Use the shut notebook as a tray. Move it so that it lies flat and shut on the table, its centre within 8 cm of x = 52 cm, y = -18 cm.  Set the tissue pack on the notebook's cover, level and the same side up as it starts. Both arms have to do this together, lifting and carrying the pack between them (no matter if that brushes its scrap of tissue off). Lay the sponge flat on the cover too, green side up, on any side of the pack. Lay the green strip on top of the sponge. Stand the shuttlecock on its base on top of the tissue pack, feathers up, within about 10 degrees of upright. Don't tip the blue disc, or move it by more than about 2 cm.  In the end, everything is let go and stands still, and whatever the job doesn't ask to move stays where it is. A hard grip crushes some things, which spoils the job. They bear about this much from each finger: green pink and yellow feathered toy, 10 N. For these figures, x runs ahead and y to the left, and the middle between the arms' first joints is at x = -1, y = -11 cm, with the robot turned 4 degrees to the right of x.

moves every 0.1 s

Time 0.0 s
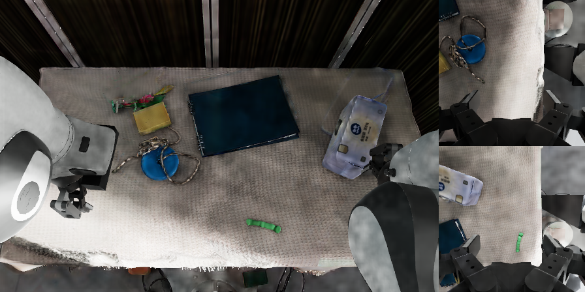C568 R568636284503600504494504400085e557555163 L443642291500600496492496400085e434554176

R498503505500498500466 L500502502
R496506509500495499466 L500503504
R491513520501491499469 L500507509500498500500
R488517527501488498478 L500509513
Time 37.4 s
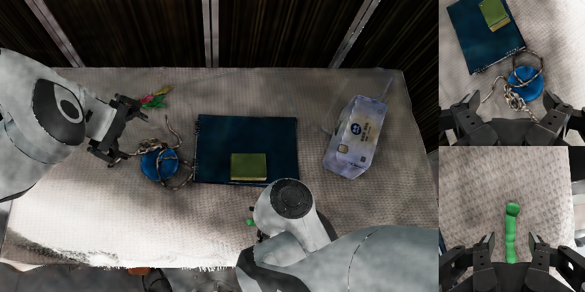C568 R532709282500600500478500402047e554552227 L455666325542591507458526413085e442547220

R500505501
R500502501500500500460
R501501500500500500460
R501500500500500500460
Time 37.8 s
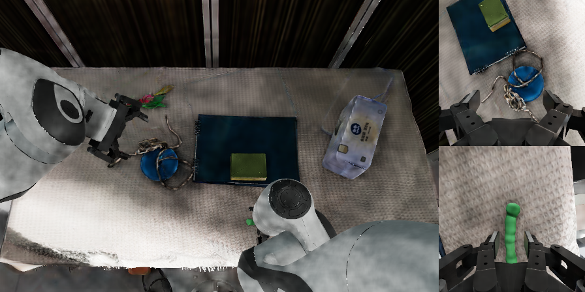C568 R532710282500600500478500402030e554552228 L455666325542591507458526413085e442547220

R501500500500500500466
R501500500500500500474
R501500500500500500483
R501500500500500500485
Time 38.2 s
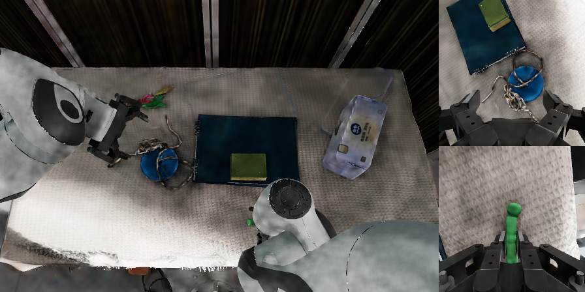C568 R532710282500600500478500402015e554552228 L455666325542591507458526413085e442547220

R501500500500499500485
R500500500500500500485
hold
hold
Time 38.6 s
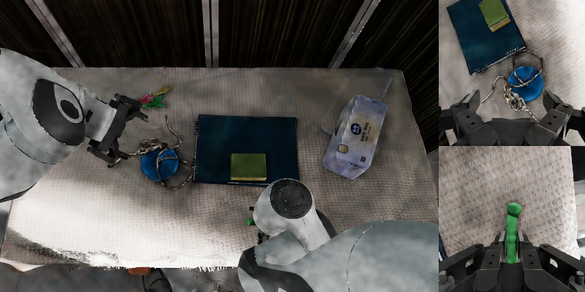C568 R532710282500600500478500402015e554552228 L455666325542591507458526413085e442547220

hold
hold
R499496500
R500491500
R499479504500498500490
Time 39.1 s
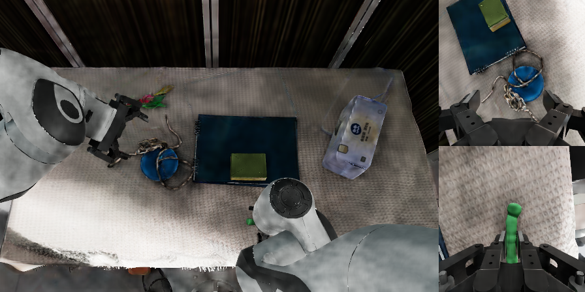C568 R532708282500600500479500402015e554551226 L455666325542591507458526413085e442547220

R499470509
R495468521500496500490
R493471530499495500490
R492483536499495500490
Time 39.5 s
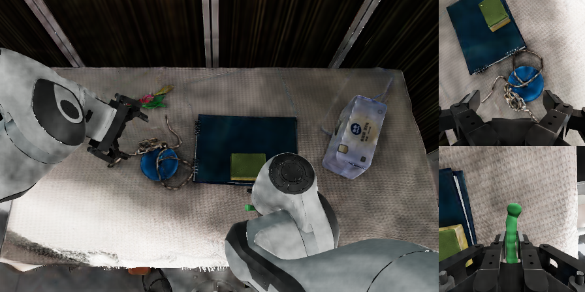C568 R529696291500600501485501401015e554549217 L455666325542591507458526413085e442547220

R493492535499495500490
R493498534499495500490
R493498535499496499490
R493496537500496499490
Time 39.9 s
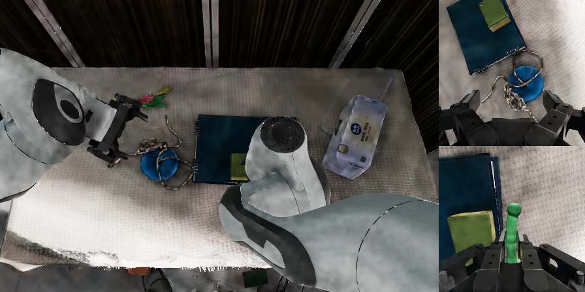C568 R526694306500600500491500400015e554551226 L455666325542591507458526413085e442547220

R493499533500496499490
R496501521
R497502517500497500490
R497502517
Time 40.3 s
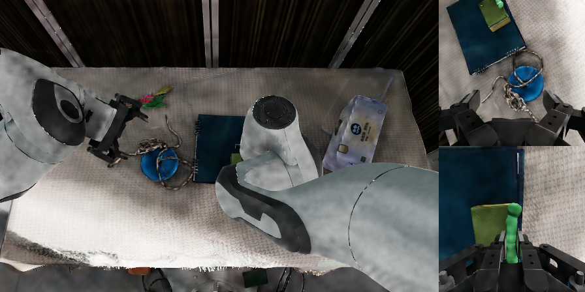C568 R524694315500600501496501400015e554554233 L455666325542591507458526413085e442547220

R496504519500498500490
R498505516
R499502508
R500502505500499499490
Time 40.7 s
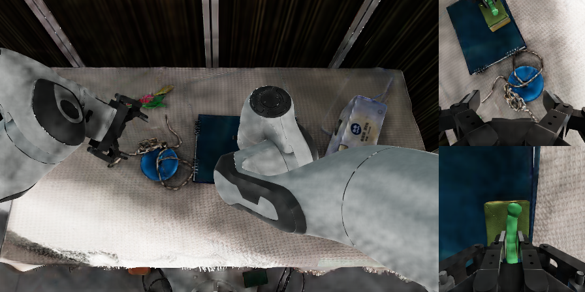C568 R523696319500600500498500400015e554556238 L455666325542591507458526413085e442547220

R500504504
R500507505
R500507506
R500504504
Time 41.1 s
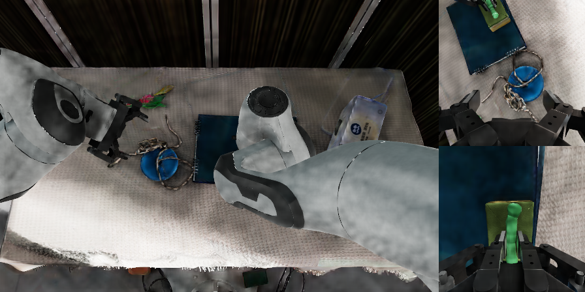C568 R523698321500600500498500400015e554558240 L455666325542591507458526413085e442547220

R500504503
R501505501
R501504502
R501501502
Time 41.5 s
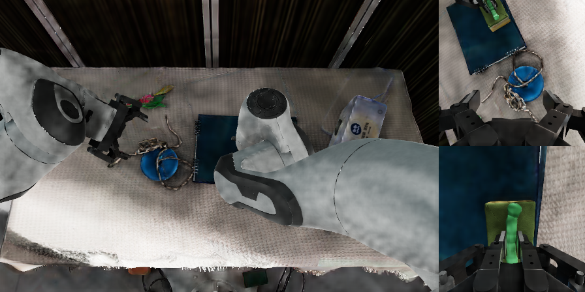C568 R522700321500600500498500400015e554559241 L455666325542591507458526413085e442547220

R501499502
hold
hold
hold
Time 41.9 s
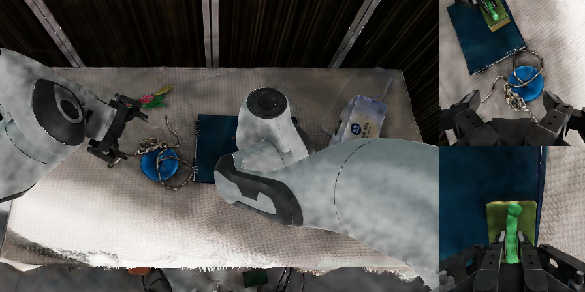C568 R523700321500600500498500400015e554559242 L455666325542591507458526413085e442547220

hold
hold
R500499500500499500528
R500499500500499500528
R500499500500500500528
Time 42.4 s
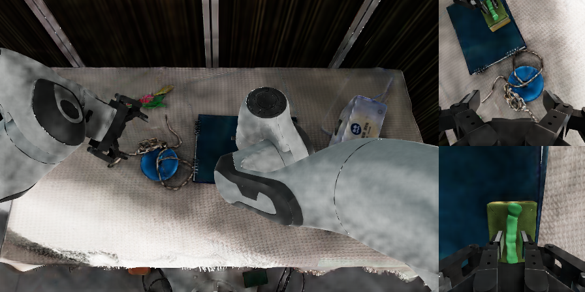C568 R523700321500600500499500400028e554558241 L455666325542591507458526413085e442547220

R500500500500500500519
R500500500500500500511
hold
hold
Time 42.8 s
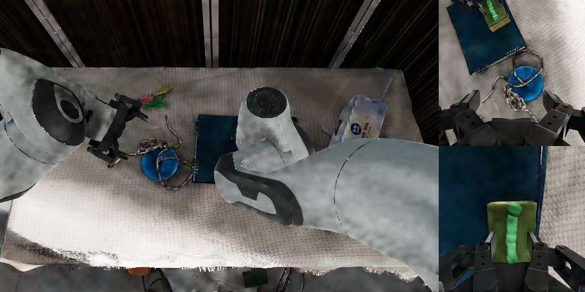C568 R523699321500600500499500400043e554558241 L455666325542591507458526413085e442547220

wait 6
R500497500 L506501502
R500493500 L512501503
R503487500 L525503506500500500478
R506483500500501501500 L533505508500500500478
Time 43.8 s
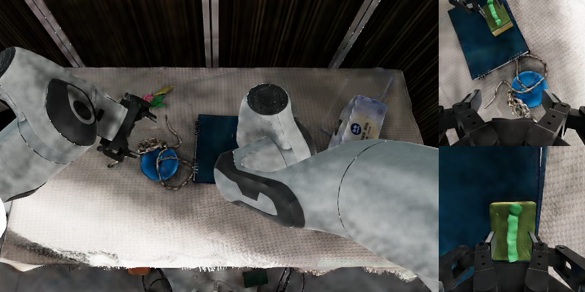C568 R524696322501600501498501400043e554557239 L462667326542591507458526413077e442547221

R506487499 L528505508500500500481
R510488500500502501500 L526504508500500500491
R512487500 L528504508
R517482502500502502500 L537505509
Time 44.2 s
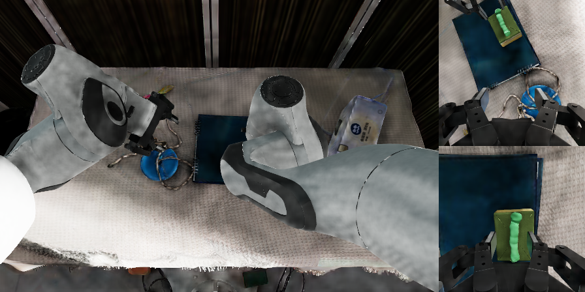C568 R528690322500600501496501400043e556555235 L475668328542590507457526413063e442548225

R511487500 L524504506
R513491500500502502500 L520503506
R518491501500504501500 L525504507
R527485503500504502500 L538506509
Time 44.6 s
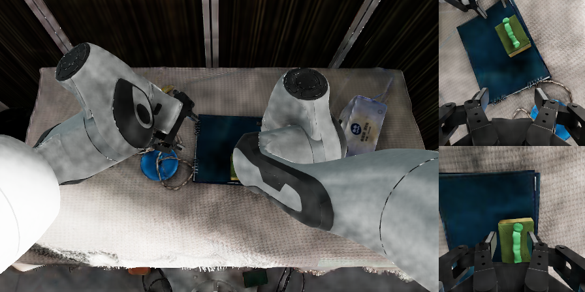C568 R536685323498600501492501400043e557553231 L486669330542590507457526413063e442549229

R517489501 L524505507
R515493501500502502500 L519504507
R519494502500504501500 L525503508
R530491504501505502500 L539505509
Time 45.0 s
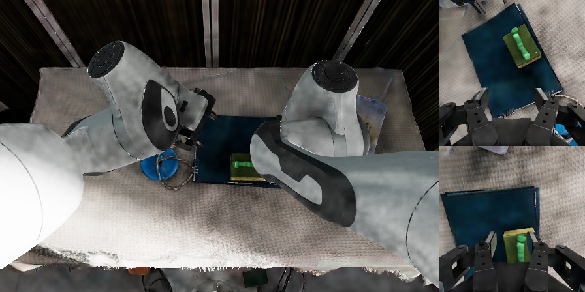C568 R545682324496600501487501401043e559552228 L497671333542590507457526413063e442551235

R519493502 L524504507
R515497501500502501520 L519504507
R520499502500503501520 L525504508
R531497504500504502517 L539505509
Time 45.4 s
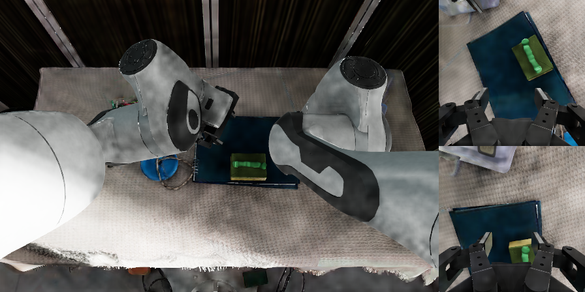C568 R554680325495600502483501402058e561551227 L509672335542591507457526413063e442553241

R520497503500502502509 L525505506
R515499503500502502500 L519504507
R519501504501504501500 L525504508
R532501505501505502500 L540505509
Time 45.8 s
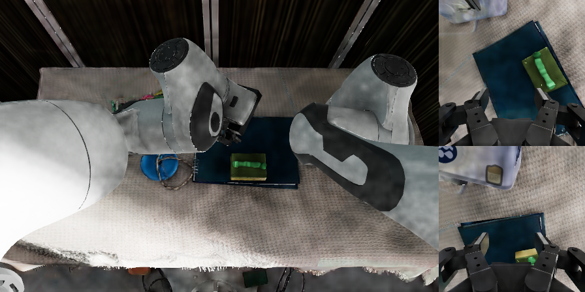C568 R563680326493600503478501402063e563551227 L520673337542591507457526413063e444556247

R521501504 L525505507
R516501504500502502500 L519504508
R520501504500503501500 L524504508
R532501505500504502500 L539506508
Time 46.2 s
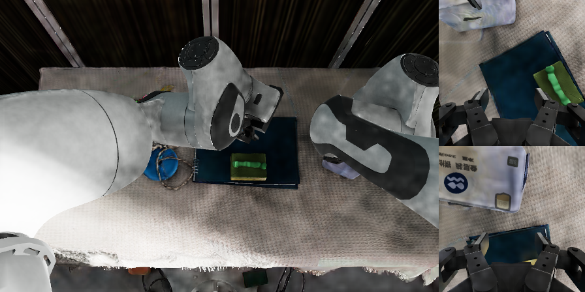C568 R573680327491600504474501404063e565552228 L531675339542591507457526413063e447560253

R521501504 L525505507
R516501504500502502500 L520504508
R520501504500503501500 L525504508
R532501505501505502500 L539506508
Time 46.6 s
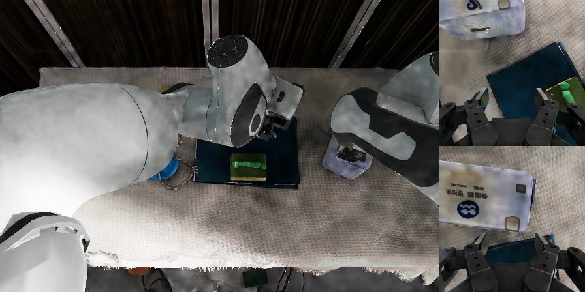C568 R583680329490599504469501405063e567553230 L543676341542590507457526413063e451564258

R521501504500503501500 L525506507
R516501504500502502500 L519504509
R519501504500503502500 L525504508
R533501505501504502500 L540506508
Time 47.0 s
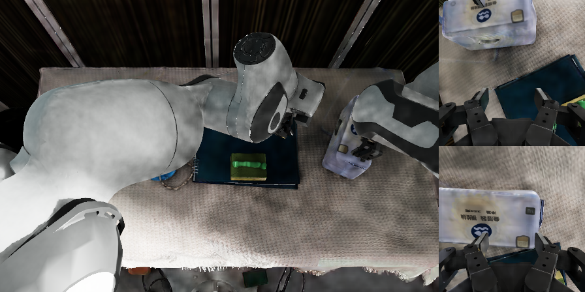C568 R592680330488599505465501406063e570554232 L554677343542590507457526413063e457569262

R522502503 L526507506
R515501505500502501500 L519505508
R519501505500504502500 L524503508
R530501505500504502500 L537505507
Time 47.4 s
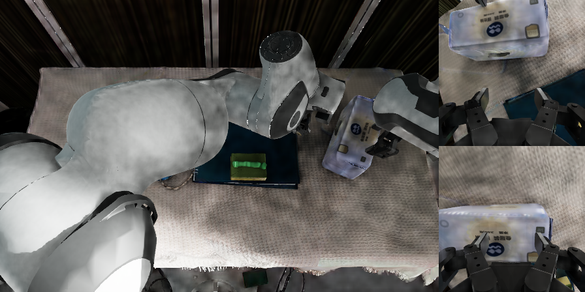C568 R602680331487599506461501408063e573555234 L565679346542590507457526413063e463575265

R521502503 L527507506
R510501504500502501500 L516505508
R508500504 L513503507
R514500503501502501500 L520503504
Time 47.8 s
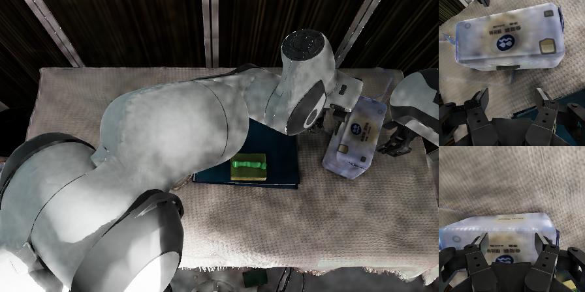C568 R608680332486599507459500409063e576557235 L573680347542590507457526413063e469580268

R512501502 L517505503
R507501502500501501500 L510504505
R505501502 L507503504
R506501502 L508503503
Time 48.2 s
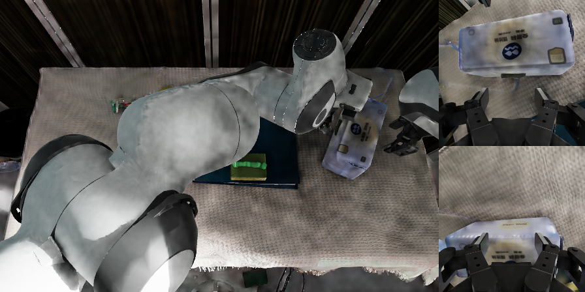C568 R611681333485599507458500409063e577557236 L578680348542591507457526413063e472584268

R506501501500501501500 L508503502
R505501501 L507503503
R505500502 L507503503
R504500502501501500500 L506503502
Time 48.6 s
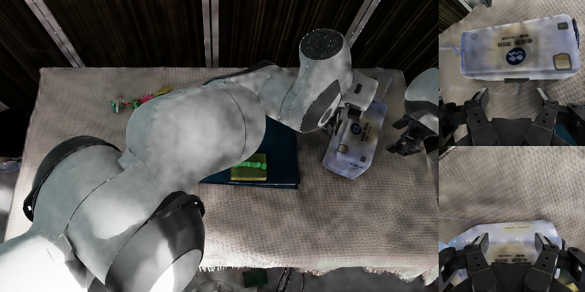C568 R613681333485599507457500410063e578558237 L580681349542591507457526413063e473586269

R502501501 L504503501
L500502501
L499502502
L500502501
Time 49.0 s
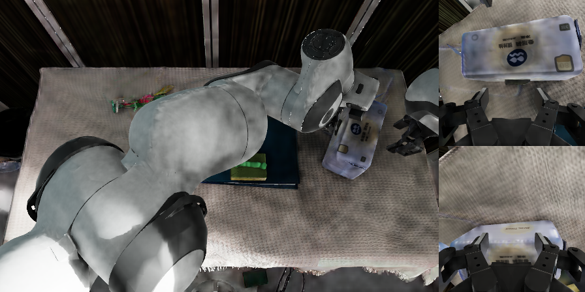C568 R614681333485599508456500410063e578558237 L581681349542591507457526413063e474586269

hold
hold
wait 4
R501502501 L500502500
R501503501 L500504501500499500500
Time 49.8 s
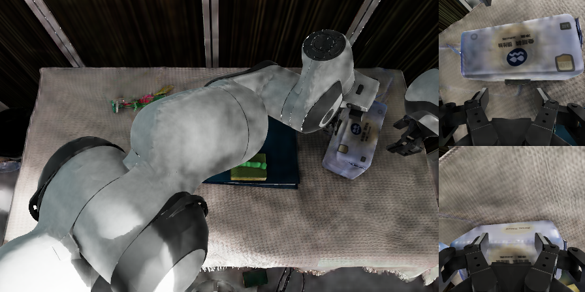C568 R614681333485599508456501410063e578558237 L581682349541591507458526413063e474587269

R502509502500499500500 L501509502
R503513503 L502513502501499500500
R504519504 L502519502
R503522503500499500500 L502522501500499500500
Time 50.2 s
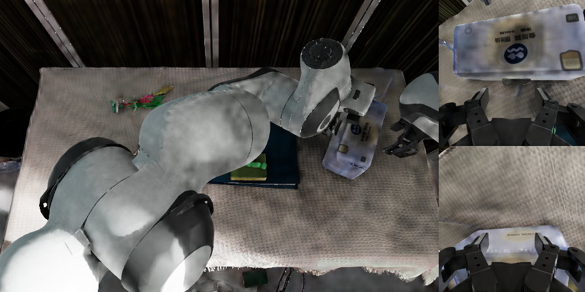C568 R615688334485599508457500410063e580561241 L581688350541591508459526413063e476590270

R501523502 L501523501
R500522502 L501522501
R500513502 L501513501
R498509502 L503510500
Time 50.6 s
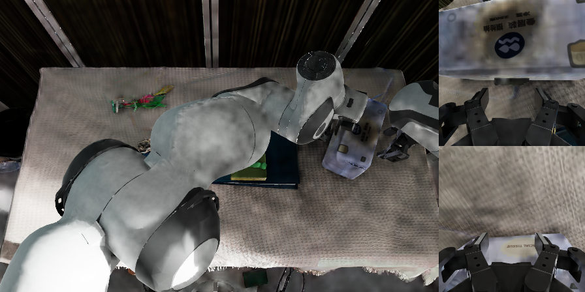C568 R615695334485599507458500409063e582564245 L582696350541591508459526412063e477595272

R496508502 L505508499
R497508502 L504508498
R496506503 L506505498
R494500504 L506500498
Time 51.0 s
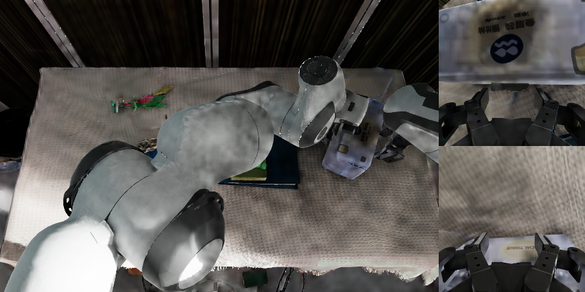C568 R613698335485599508458501409063e582565246 L584699349541591508459526413063e479597272

R492500504 L507500498
R493501503 L506502497
R494501503 L506502497
R493501503 L507501496
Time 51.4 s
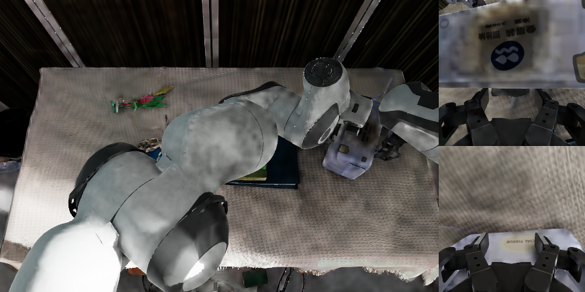C568 R611698336485599508458501409063e581565247 L585699348541591508459526413063e480597271

R493501503 L507501496
R492501504 L507501496
R493501503 L507501496
R493501503 L507501496
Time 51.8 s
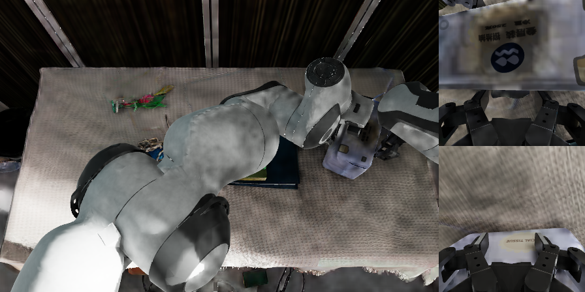C568 R611698336485599508458501409063e581565247 L586699348540591508459526413063e480598271

R493501503 L507501496
R493501503 L506501496
R493501503 L506501496
R493501503 L506500495
R493501503 L506500495
R493501503 L506500495
R493497503 L506497495
R493494503 L506494495
R489485502499502501500 L503485496500502499500
R484478501499504501500 L499478497500504499500
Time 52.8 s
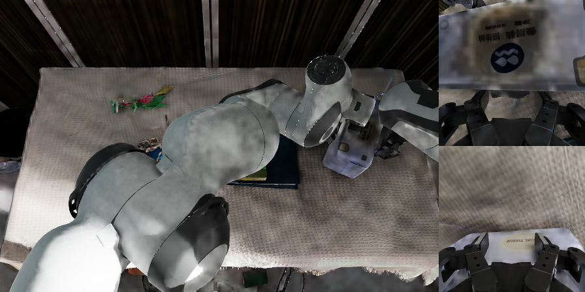C568 R610695336485599508456500410063e580564245 L585696349540591508457526413063e479596271

R473472500500508501500 L490472499499508499500
R466473499500512500500 L483473500499512499500
R461477499500514500500 L480477500498514498500
R462479499500513500500 L481479499498514498500
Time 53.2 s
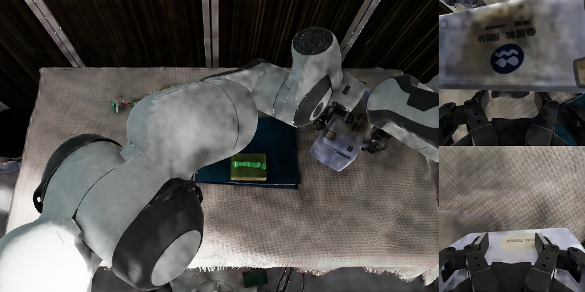C568 R598685336486599510442500419063e573558238 L576686352540591501443526422063e472590273

R470485499500511500500 L488484497498511498500
R469487500501511500500 L487486497499511498500
R466490500501513500500 L484488497499513498500
R466491501501511500500 L484490497498512499500
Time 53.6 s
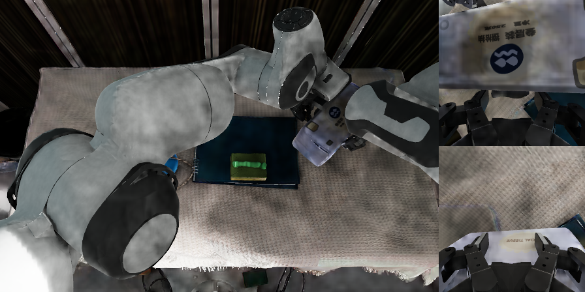C568 R586681334488599512429500430063e568554233 L567682354540591495431526433063e465588275

R466493503501511500500 L483493497498511499500
R467497503500512500500 L485495497499513499500
R466498503501511499500 L483498496498512499500
R464498504501511499500 L481497497498512499500
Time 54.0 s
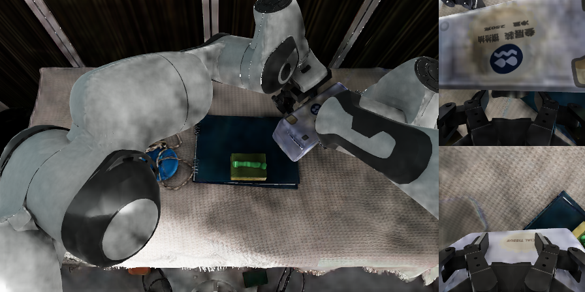C568 R573681334490599513418499442063e565553231 L557681357539591488421526445063e460588277

R465498504501513500500 L483498496498513498500
R466498504501512500500 L483499496498512499500
R465498506502512499500 L482498497498512499500
R466497505502512499500 L483498496498512499500
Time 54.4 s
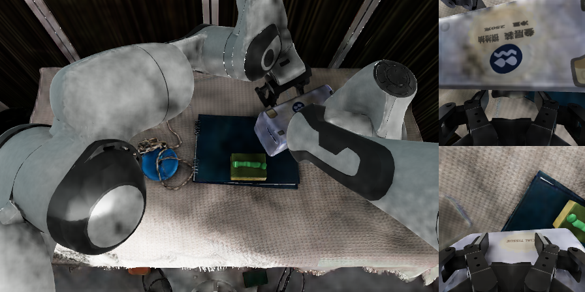C568 R560681333492599514409499458063e561552230 L547681359536591482413526459063e455589279

R467497505502511499500 L483498495497512499500
R466497506502512500500 L482498495497512499500
R466498507501513499500 L482498495498513499500
R467498507501512499500 L482499495498512500500
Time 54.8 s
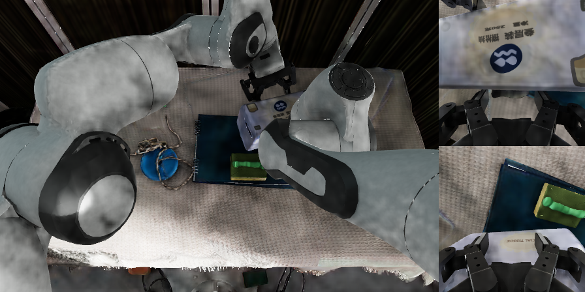C568 R545681333495599515403500474063e558552230 L538682360533591475407526475063e452590280

R467498509502511499500 L481499495498512500500
R467498509502512500500 L481499495498513499500
R468498509502512500500 L482498495498512499500
R468502510502511500500 L480502495497512499500
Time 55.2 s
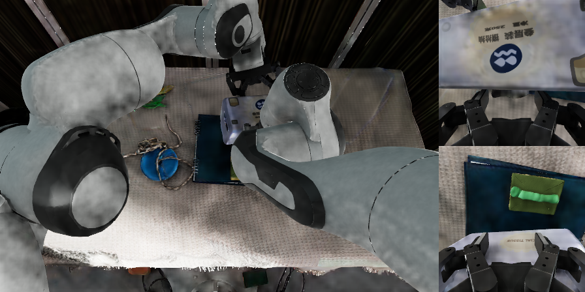C568 R531682334498599516400499490063e554553232 L528682361528591470404526491063e449591282

R469505510501512499500 L482506494498512500500
R481504509501508499500 L489505493498508500500
R490509509502504499500 L495509493498504500500
R496513509502503500500 L499513492498504499500
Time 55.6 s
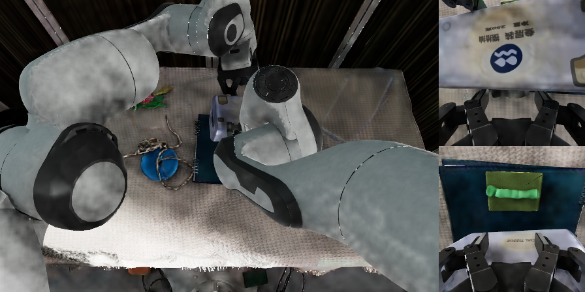C568 R523686334500599515400500500063e551555235 L523686362525591468403526500063e448594283

R495513508502503500500 L498513492497503500500
R498511509 L499512493
R502507510e489505506 L503508493
R502510508e487506506 L503511492
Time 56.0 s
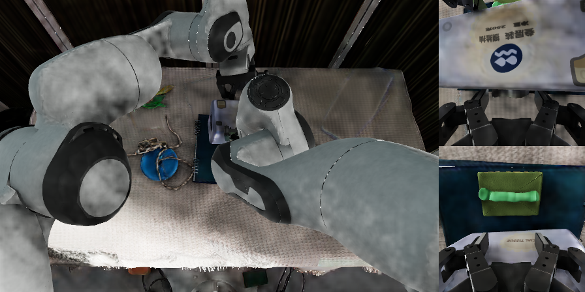C568 R522692334501599515400500502063e549558239 L522692362524591467403526501063e449596284

R500509508 L501510492
R501505509 L502506493
R503503509 L503504492
R502504508 L502505492
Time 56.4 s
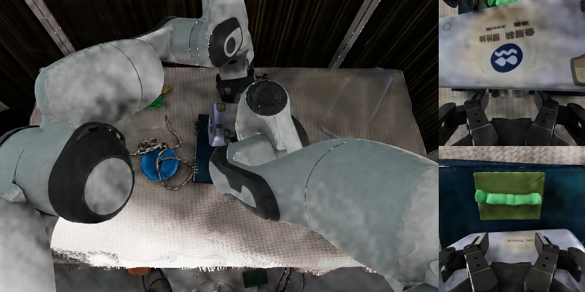C568 R522695334501599516400500501063e546559240 L522695362524591467403526501063e449598285

R501505509e489505504 L502506492
R502504509e488505503 L502506492
R502504508 L502505492
R502502508 L502503492
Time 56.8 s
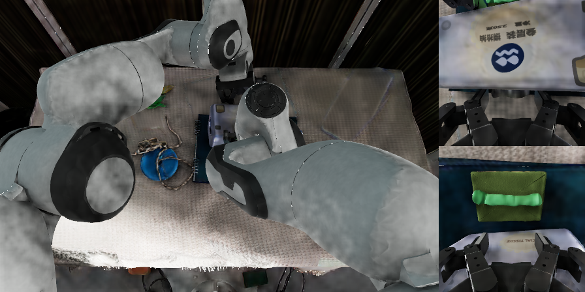C568 R522697334500599516400500501063e543560241 L522697362524591467403526501063e449599285

R502501508 L502502492
R502500508 L502501492
R502500508 L502501492
R502500508 L502501492
R502500508 L502501492
R502500508 L502501492
R502500508 L502501492
R502500505 L502501495
R502499502 L502501498
R502491496 L500497503499499501500
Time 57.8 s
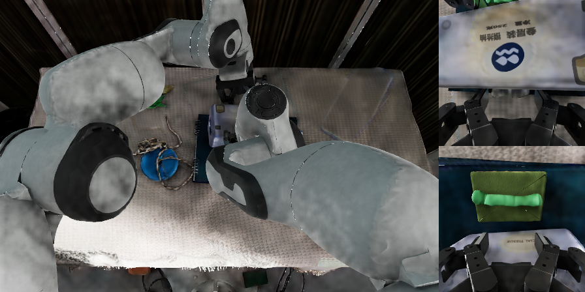C568 R522697334500599517400500502063e544559240 L522697362524591466403526501063e449600285

R502482490 L497493508500496502500
R506468487 L491484511501491504500
R510462487e514481466 L485477510501488505500
R524466492e516485471 L482473505502486506500
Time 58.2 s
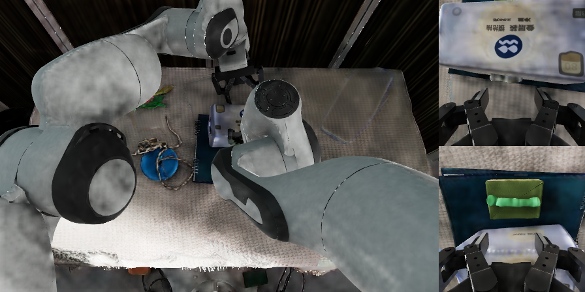C568 R525684330500598518400500502063e548554231 L518690367522593471403519487063e449596284

R532473496 L481474502503484507500
R538483500 L481483500503485506522
R537488501 L481491499502488505522
R531492501 L482496499501489504519
